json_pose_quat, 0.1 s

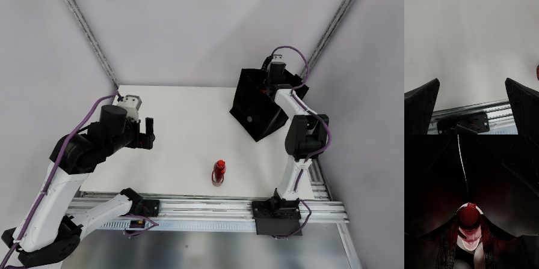R 595 -300 202, 89 -10 -44, -11 -99 0, 29. L 199 235 323, 76 -13 -63, -18 -98 -1, 86. Camera -119 11 855, 51 1 -86, 2 -100 0
{"right": {"position": [0.595, -0.300, 0.202], "rotation": [0.031, 0.846, -0.048, 0.530], "gripper": 0.029}, "left": {"position": [0.199, 0.235, 0.323], "rotation": [0.034, 0.900, -0.082, 0.427], "gripper": 0.086}}

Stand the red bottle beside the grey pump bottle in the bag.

{"right": {"position": [0.595, -0.299, 0.198], "rotation": [0.031, 0.849, -0.048, 0.525], "gripper": 0.050}}
